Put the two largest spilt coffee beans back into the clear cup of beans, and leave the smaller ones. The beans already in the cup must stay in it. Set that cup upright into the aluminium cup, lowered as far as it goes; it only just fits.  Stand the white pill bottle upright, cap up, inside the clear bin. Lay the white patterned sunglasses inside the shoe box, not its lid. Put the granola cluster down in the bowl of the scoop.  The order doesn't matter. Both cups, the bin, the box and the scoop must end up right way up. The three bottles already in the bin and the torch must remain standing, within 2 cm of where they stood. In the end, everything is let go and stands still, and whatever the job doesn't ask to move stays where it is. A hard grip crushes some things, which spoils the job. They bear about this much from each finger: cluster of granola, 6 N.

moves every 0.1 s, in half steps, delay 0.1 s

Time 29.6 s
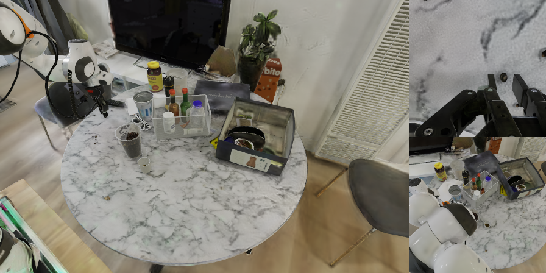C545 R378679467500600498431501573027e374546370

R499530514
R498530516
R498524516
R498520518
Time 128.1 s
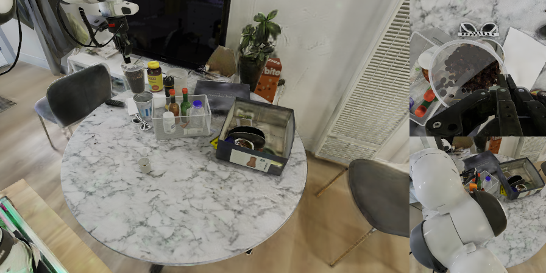C545 R419612472508599492433511574004e387529361

R513536524495484495497
R512536519495486495497
R510536517497486495497
R510534517497488495497
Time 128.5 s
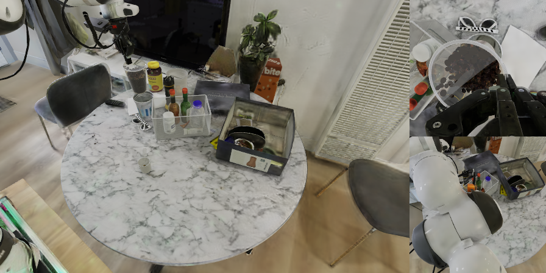C545 R420615475509599492428512569004e387532363

R509528514497490497497
R511522513499494498497
R510520511
R510518509
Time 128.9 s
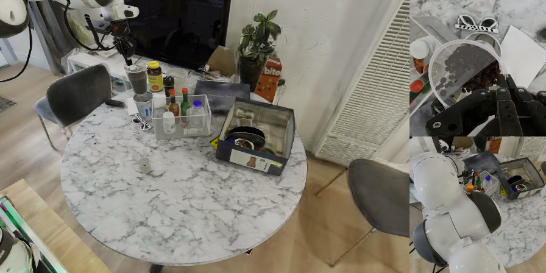C545 R420617476510599492426513566004e387534364

R508518508
R508518508
R507516506
R505512503
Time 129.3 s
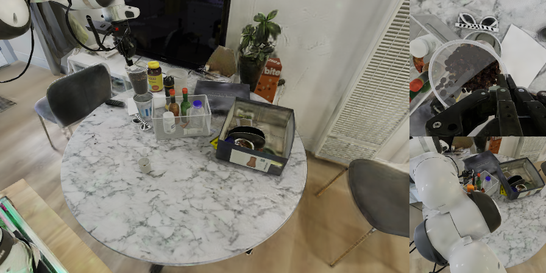C545 R420618476510599492426513566004e388535365

R503506503
hold
R500496500
R499496498
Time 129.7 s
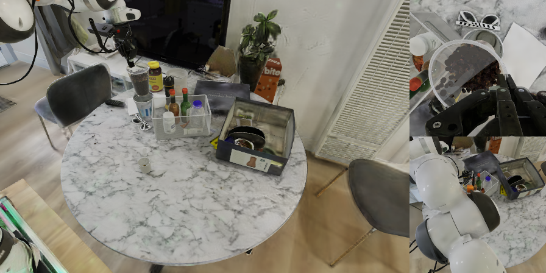C545 R421619477511599491425514565004e388537366

R499496498
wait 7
R501500496500500498497
R501530496
R501560496
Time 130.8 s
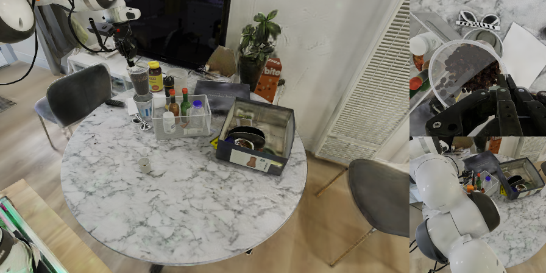C545 R421619477511599491425514565004e388537366

R500558498
R499574504
R501584506
R500590508
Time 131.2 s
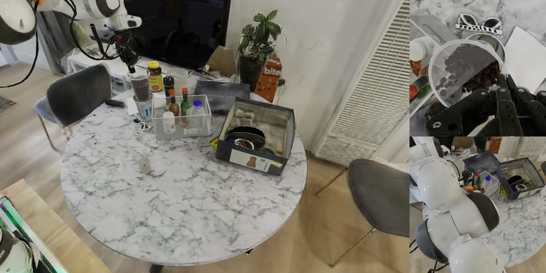C545 R421627476511599490425515565004e388538367

R500590508
R500582508
R500568510
R500554510
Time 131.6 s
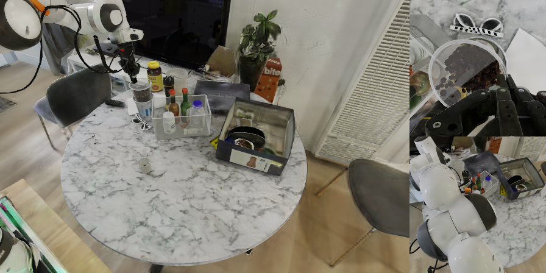C545 R421639476512599490425516564004e388542368

R500544510
R500536510
R500532510
R500530508
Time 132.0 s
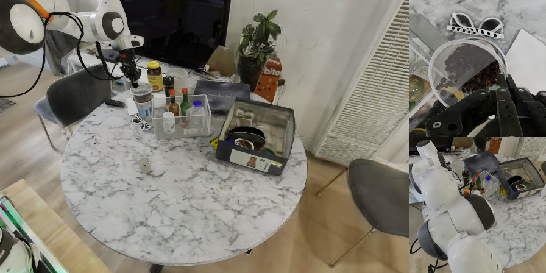C545 R421645476512599490424516564004e388544369

R500530508
R500532508
R500530508
R500524510504504499497
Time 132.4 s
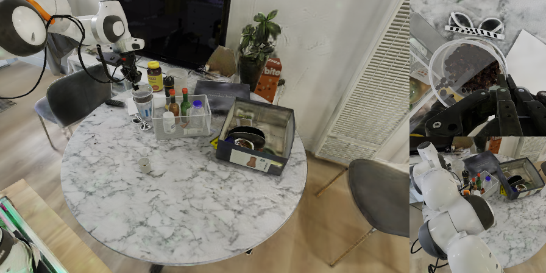C545 R421647476512599490424516563004e388546370

R500518508504504499497
R502514509504504499497
R502512511504504499497
R502512511504504499497
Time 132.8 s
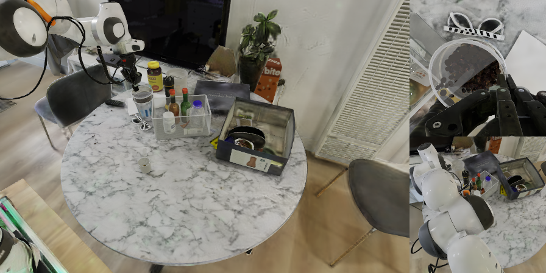C545 R421648476512599490424516563004e388546370

R502512509504504499497
R501510506
R501508504
R500506502
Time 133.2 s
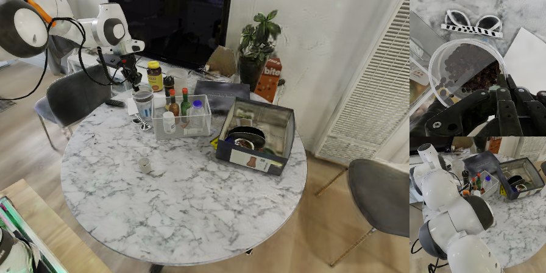C545 R421649477513599491425515564004e388547370

R500504500
R500504500
R500504500
R500504500
R500504500
R500504500
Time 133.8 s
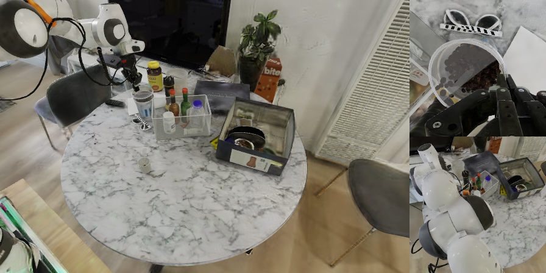C545 R421649477513599491425515565004e388547370

R500504500
R500504498
R500504498
R500504498
R500504498500500502514
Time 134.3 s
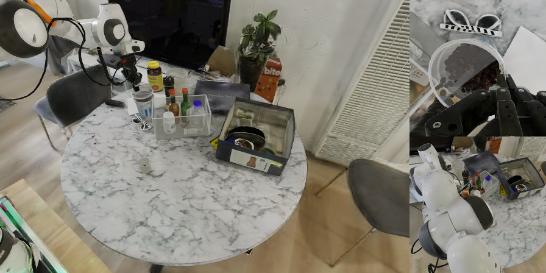C545 R421649477513599491426515565004e388547370

R500504498500500502512
R500504498500500502511
R498494500
R498484501
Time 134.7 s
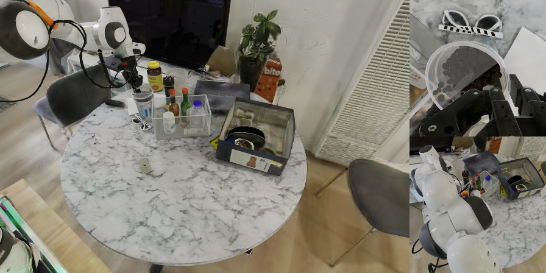C545 R421652477512599491426515565016e388548371

R498478501
R498480501
R498482500
R497488497
